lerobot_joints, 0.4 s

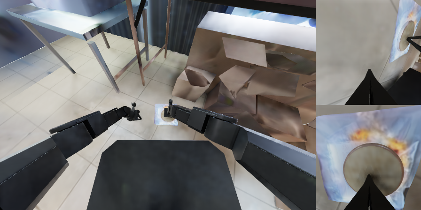R joints -35 4 74 -38 -79 -28 33, 543 -61 -706, 17 13 -98, -2 -99 -13, 0. L joints 30 -23 -66 38 92 -13 -46, 502 169 -685, 0 -57 -82, -1 -82 57, 0. Torso joints 328. Base. Camera 219 23 30, 50 1 -87, 1 -100 0
{"right_j1.pos": -34.6, "right_j2.pos": 4.2, "right_j3.pos": 74.5, "right_j4.pos": -38.1, "right_j5.pos": -78.7, "right_j6.pos": -27.7, "right_j7.pos": 32.7, "right_grip.pos": 0, "left_j1.pos": 30.5, "left_j2.pos": -23.2, "left_j3.pos": -66.1, "left_j4.pos": 38.0, "left_j5.pos": 91.9, "left_j6.pos": -13.2, "left_j7.pos": -45.5, "left_grip.pos": 0, "t1.pos": 327.6, "forward.pos": 0.0, "left.pos": 0.0, "turn_left.pos": 0.0}

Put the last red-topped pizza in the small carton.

{"right_j1.pos": -33.2, "right_j2.pos": 3.0, "right_j3.pos": 74.6, "right_j4.pos": -40.7, "right_j5.pos": -78.5, "right_j6.pos": -31.0, "right_j7.pos": 31.8, "right_grip.pos": 0, "left_j1.pos": 30.5, "left_j2.pos": -23.2, "left_j3.pos": -66.1, "left_j4.pos": 38.0, "left_j5.pos": 91.9, "left_j6.pos": -13.2, "left_j7.pos": -45.5, "left_grip.pos": 0, "t1.pos": 327.6, "forward.pos": 0.0, "left.pos": 0.0, "turn_left.pos": 0.0}
